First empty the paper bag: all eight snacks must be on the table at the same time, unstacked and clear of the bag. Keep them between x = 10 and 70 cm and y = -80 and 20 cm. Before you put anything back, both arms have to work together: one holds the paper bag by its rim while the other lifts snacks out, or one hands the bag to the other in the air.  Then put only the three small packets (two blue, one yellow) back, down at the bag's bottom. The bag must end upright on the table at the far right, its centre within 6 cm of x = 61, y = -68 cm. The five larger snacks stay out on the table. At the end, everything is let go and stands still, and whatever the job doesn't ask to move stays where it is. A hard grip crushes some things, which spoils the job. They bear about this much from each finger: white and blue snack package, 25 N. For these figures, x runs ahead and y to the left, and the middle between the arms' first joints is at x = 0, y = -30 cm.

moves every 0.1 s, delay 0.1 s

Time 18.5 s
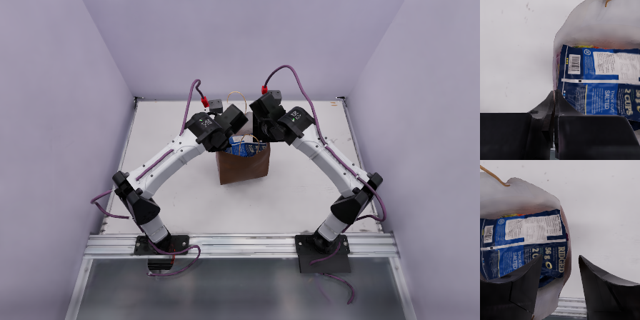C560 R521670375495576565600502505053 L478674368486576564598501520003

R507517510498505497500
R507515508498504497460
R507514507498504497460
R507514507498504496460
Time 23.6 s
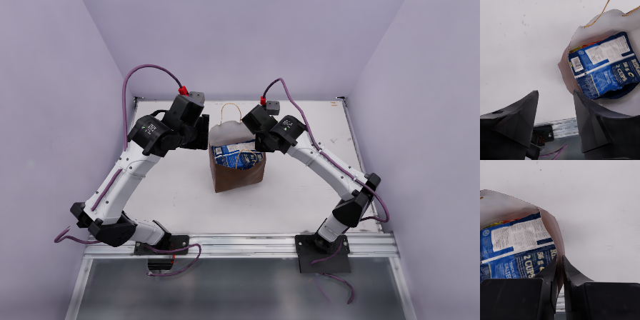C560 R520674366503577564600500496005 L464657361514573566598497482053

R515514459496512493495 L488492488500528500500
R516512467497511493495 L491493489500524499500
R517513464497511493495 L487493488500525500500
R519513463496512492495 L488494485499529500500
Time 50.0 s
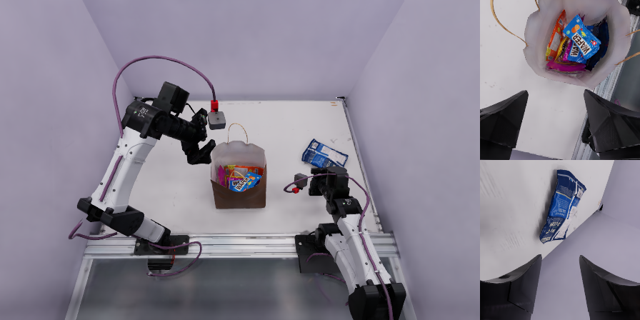C560 R585708356501565576498424565055 L476658351565575515524499403084

R496476491497500502500 L515499491499514498500
R496475492 L515498491499513498500
R496474494 L514498491499512498500
R496477494 L512498492499511499500
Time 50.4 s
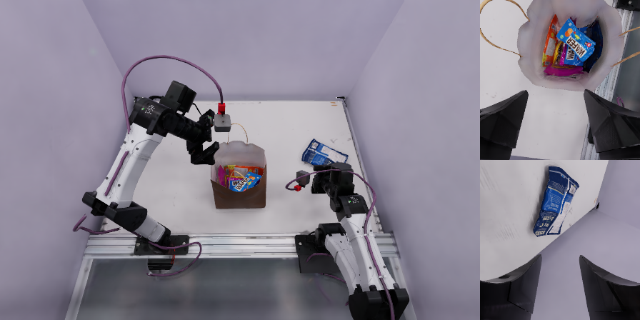C560 R585701355501565576498424565055 L480658351566575508514499401084

R496481494 L510498492499509499500
R496484495 L510497492499508499500
R496484496501500502500 L509498492498508498500
R496484497 L509498492498508498500
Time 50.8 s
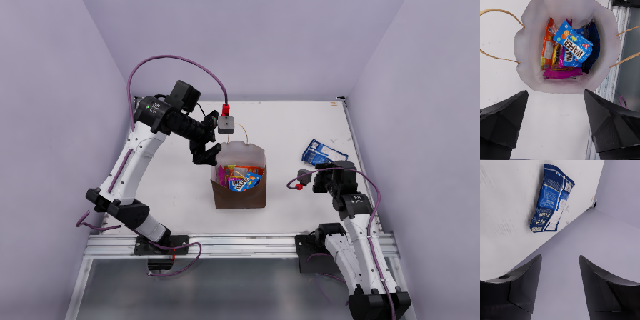C560 R585697354501565576498424566055 L482658350566575505508499400084

R496483497 L508498493498508498500
R496484498 L507498493498507499500
R496487498 L507497493498506498500
R496490498 L506497493498505498500
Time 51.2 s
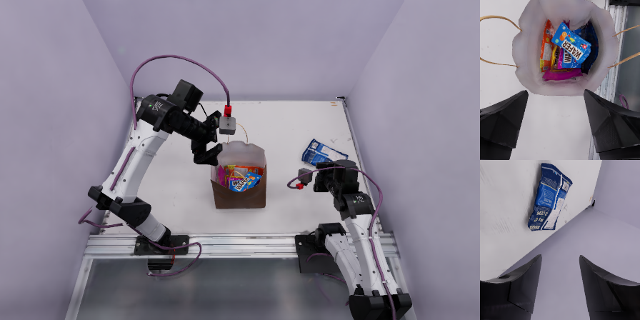C560 R585695354501565576498424565055 L483659350566575502505499400084

R496492498 L505498493498504498500
R496491498 L504498493498504499500
R496491499 L504498493498503499500
R497492499 L504498494498503499500
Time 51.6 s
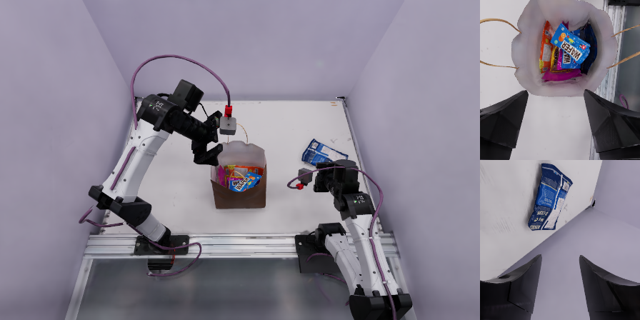C560 R585694353501565576498424565055 L483658349567575501503499400084

R498496499 L503499496
L501499498
hold
hold
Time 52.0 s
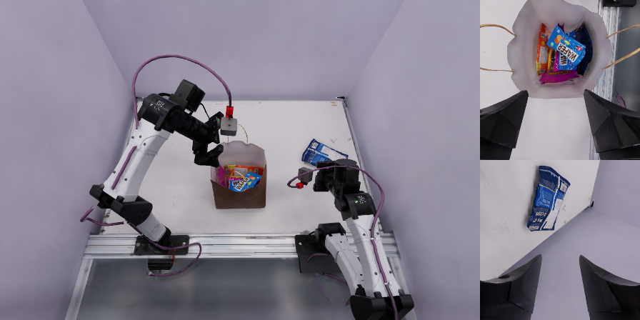C560 R584693353500565576499424565055 L484658348567574498501497400084

hold
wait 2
L510509502498493502495
L521518504496486503495
L530527506494479505500
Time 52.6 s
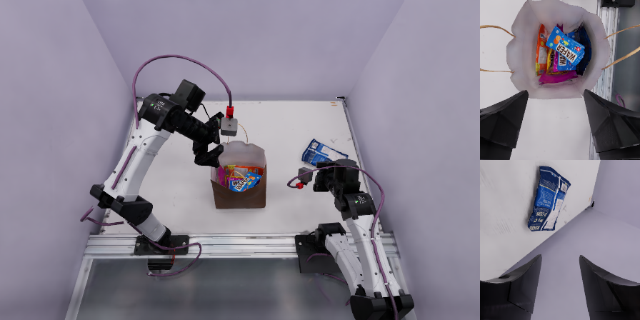C560 R584693353500565576499424565055 L486658347567574498501496400082

L530531510493472506500
L526527514495468505500
L523525517496466504500
L521526516496465503500
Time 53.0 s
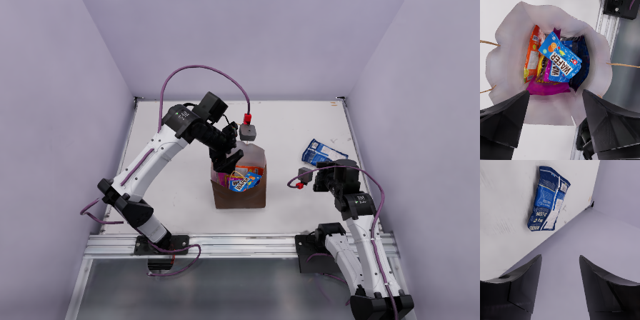C560 R584693353500565576499424565055 L495668346562579500517486402080

L520526515497465502500
L519529513496465500500
L518530512497465498500
L517530509497466496500
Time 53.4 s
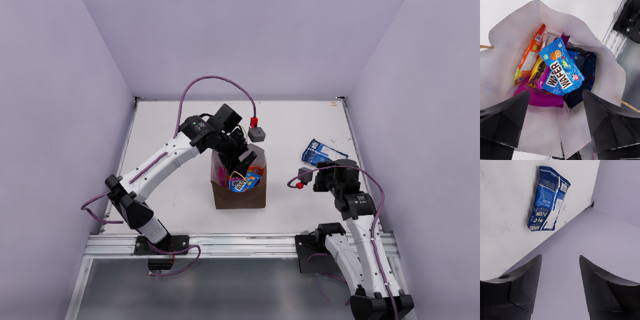C560 R584693353500565576499424565055 L501679347556582509542481411079

L516526508500468495500
L514517509502472494500
L512511510504476493500
L509507510505479493500
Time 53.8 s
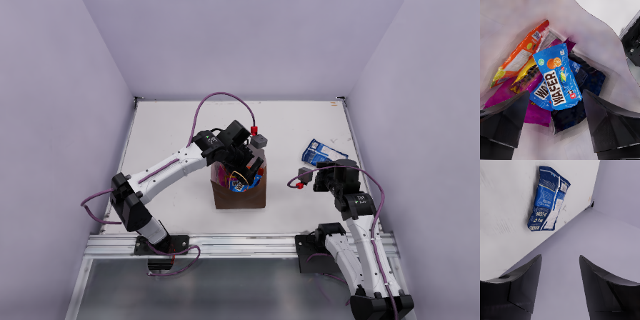C560 R584693353500565576499424565055 L505690345552584515561477424079

L506506510505482494500
L505503509506485495500
L504501509506487496500
L503501508506488496500
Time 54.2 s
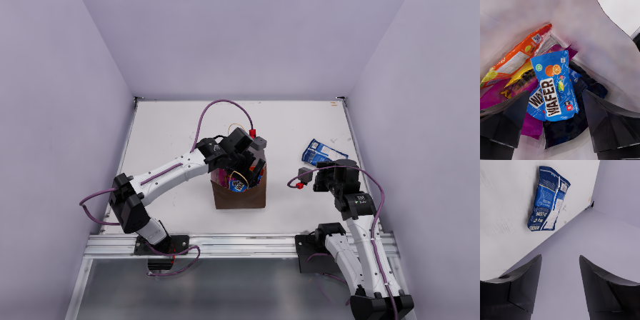C560 R584693353500565576499424565055 L508695345551583521568475431079

L502502507505488496500
L501502507505489496500
L500500508505490496500
L500497508505491497500
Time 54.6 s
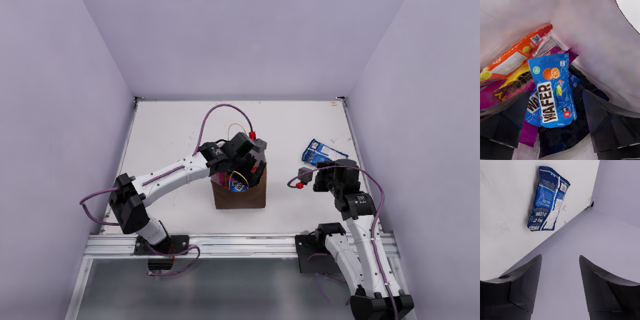C560 R584692353500565576499424565055 L509697344551583524572475435079

L499495508505492497500
L499494508505493497500
L499494507505494497500
L498494507505494497500
